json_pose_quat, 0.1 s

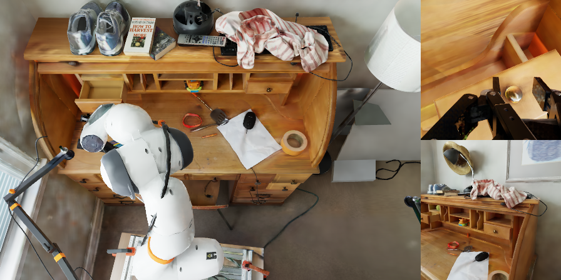R 551 464 194, 68 37 -63, -10 90 42, 44. Camera -31 -91 1218, 45 5 -89, 11 -99 0
{"arm": {"position": [0.551, 0.464, 0.194], "rotation": [0.368, 0.034, 0.903, 0.219], "gripper": 0.044}}

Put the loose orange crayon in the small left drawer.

{"arm": {"position": [0.547, 0.459, 0.195], "rotation": [0.370, 0.035, 0.903, 0.215]}}
